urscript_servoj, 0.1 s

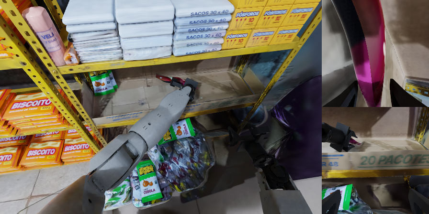R joints 25 -12 -7 119 -12 -14 10, 496 -274 641, 97 17 -17, 18 -98 0, 84. L joints 42 3 -52 -53 117 -13 -24, 814 -113 569, 81 -28 -51, 41 -33 85, 40. Torso joints -548. Base. Camera 164 59 1227, 60 0 -80, 0 -100 0
servoj([0.4426, -0.2095, -0.1173, 2.0735, -0.2059, -0.2376, 0.1812]) # right
rq_move(16) # right
servoj([0.7345, 0.0592, -0.9125, -0.9267, 2.0471, -0.2346, -0.4187]) # left
rq_move(141) # left
set_torso([-0.548])
set_base([0.000, 0.000, 0.0000])

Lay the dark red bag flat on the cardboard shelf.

rq_move(17) # right
servoj([0.7328, 0.0580, -0.9123, -0.9210, 2.0468, -0.2364, -0.4142]) # left
rq_move(139) # left
set_base([0.000, 0.000, -0.0001])
